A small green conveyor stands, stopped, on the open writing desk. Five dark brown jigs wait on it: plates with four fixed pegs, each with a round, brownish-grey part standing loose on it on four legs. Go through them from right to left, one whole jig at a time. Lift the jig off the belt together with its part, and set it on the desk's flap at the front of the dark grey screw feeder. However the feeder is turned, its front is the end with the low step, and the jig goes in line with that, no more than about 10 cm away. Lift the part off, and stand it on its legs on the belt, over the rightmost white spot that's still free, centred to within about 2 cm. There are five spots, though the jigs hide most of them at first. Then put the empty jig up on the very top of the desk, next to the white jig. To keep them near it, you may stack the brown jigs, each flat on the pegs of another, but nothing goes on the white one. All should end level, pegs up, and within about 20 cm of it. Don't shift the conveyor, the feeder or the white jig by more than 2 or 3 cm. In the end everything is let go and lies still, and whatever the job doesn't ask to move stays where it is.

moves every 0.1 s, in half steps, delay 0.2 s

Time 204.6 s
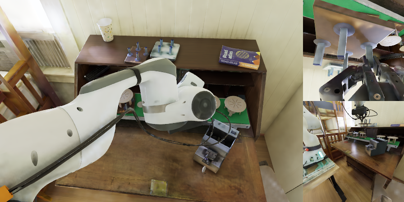C551 R507655381480569569404500472013e436576260

R549484641509512502490
R548484643509512502490
R548484643510512500490
R548484645510514500490
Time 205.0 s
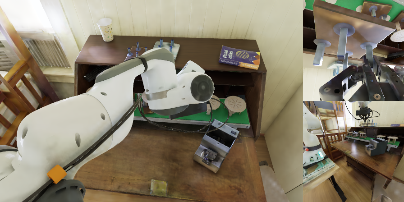C551 R510656395482570569403500475013e449576265

R548484645512514502490
R546484644512514502490
R545486646513514503490
R546486644513514503490
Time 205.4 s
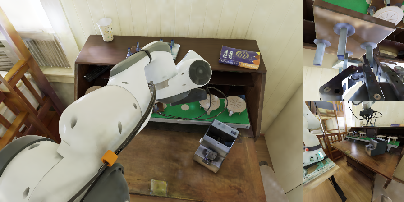C551 R514656409485571569402500479013e462579270

R548488645512514502490
R548490645512514502490
R548492645512516502490
R547494647512516502490
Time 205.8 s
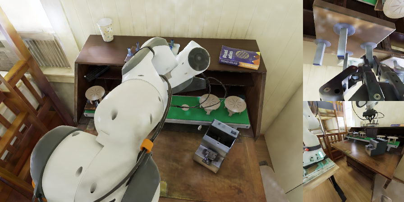C551 R518656424488571570402500483013e472584278

R545498646512516502490
R542500646512514502490
R542504646512514502490
R539508644512514502490
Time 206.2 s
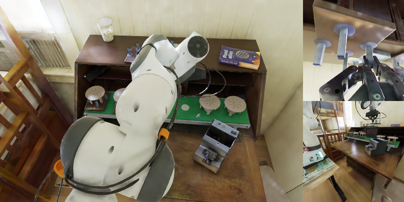C551 R522656438491571570401500488013e479592288

R531510622510512500490
R527514611509510502490
R523516600507510501490
R522516591507510501490
